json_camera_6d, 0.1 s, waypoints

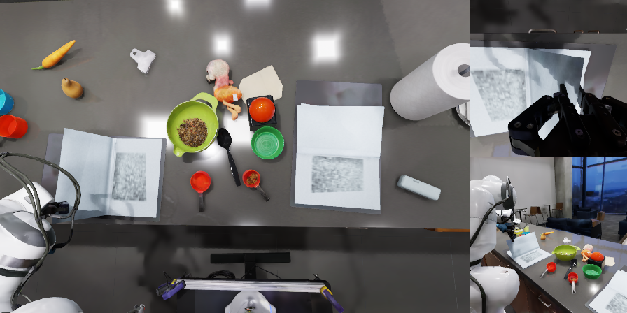R -554 153 725, -16 6 99, -99 -3 -16, 21. Camera 867, -6 -13 -99
{"arm": {"position": [-0.554, 0.153, 0.725], "rotation": [-0.017, 0.998, -0.064, -0.987, -0.027, -0.159], "gripper": 0.021}}

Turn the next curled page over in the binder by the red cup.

{"arm": {"position": [-0.607, 0.152, 0.739], "rotation": [-0.037, 0.998, -0.048, -0.992, -0.042, -0.115], "gripper": 0.041}}
